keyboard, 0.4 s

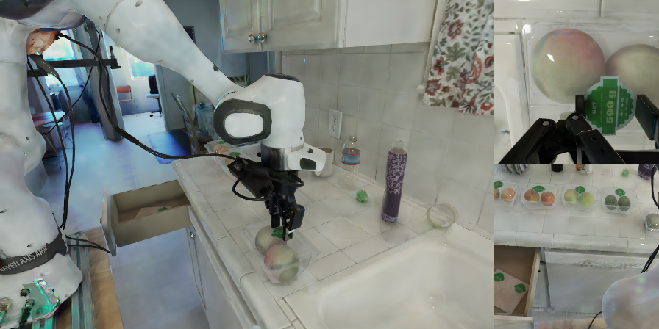R 57 396 543, 0 100 0, -43 0 91, 49. Camera 489, -2 38 92, 100 6 0

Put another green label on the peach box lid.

> a1 x40
